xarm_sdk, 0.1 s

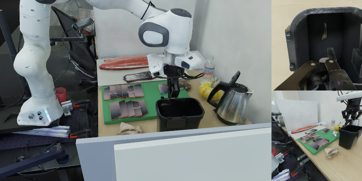R 559 -267 204, -1 0 -100, 13 99 0, 30. Camera 285 -944 741, 15 81 -57, 98 -18 0
arm.set_servo_cartesian([558.6, -266.5, 204.3, 179.9, -0.4, 172.3])
arm.set_gripper_position(289)

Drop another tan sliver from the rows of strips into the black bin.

arm.set_servo_cartesian([536.0, -237.3, 205.4, 180.2, 0.0, 173.7])
arm.set_gripper_position(290)
